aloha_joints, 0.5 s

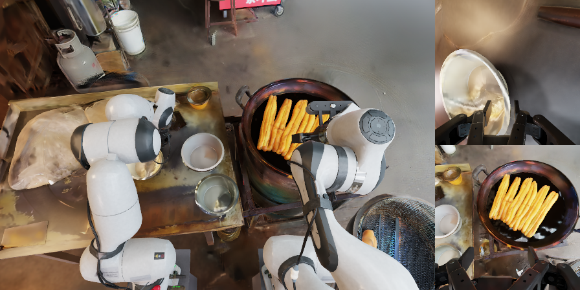R joints -5 -63 -6 -160 0 124 -9, 348 -304 448, 48 1 -88, 0 -100 -2, 90. L joints 2 36 -2 -109 21 123 -62, 537 312 60, -30 29 -91, 66 -63 -42, 41. Camera -95 -13 1162, 52 2 -86, -1 -100 -2
[0.035, 0.623, -0.037, -1.899, 0.370, 2.152, -1.077, 0.46, -0.092, -1.107, -0.103, -2.789, 0.002, 2.160, -0.163, 1.00]

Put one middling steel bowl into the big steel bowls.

[0.036, 0.643, -0.038, -1.876, 0.370, 2.146, -1.085, 0.00, -0.092, -1.107, -0.103, -2.789, 0.002, 2.160, -0.163, 1.00]
